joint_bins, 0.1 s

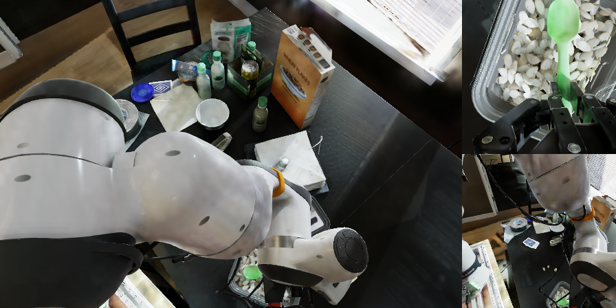R joints -27 31 -16 -124 15 142 -6, 369 -350 67, -12 12 -98, 72 70 0, 17. Camera 233 -298 901, 33 29 -90, 66 -75 -1

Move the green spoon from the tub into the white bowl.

131 119 126 122 125 127 131 0
